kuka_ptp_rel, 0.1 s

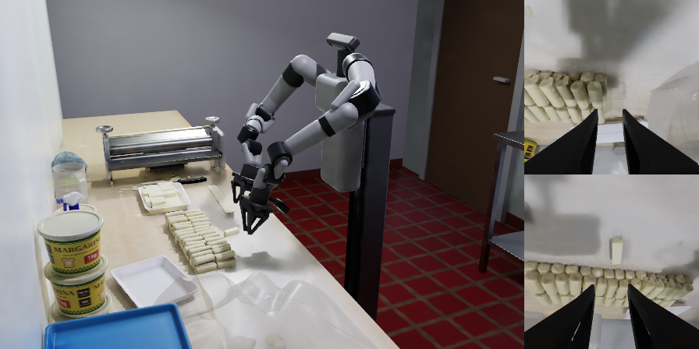R joints -31 29 -57 -116 -80 -39 -74, 400 50 108, 39 12 -91, -26 97 2, 34. L joints -67 60 -85 -90 -66 -29 -29, 448 291 119, 34 5 -94, -12 99 1, 26. Camera 927 1694 837, -33 -88 -34, -94 35 0

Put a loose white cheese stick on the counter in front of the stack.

END
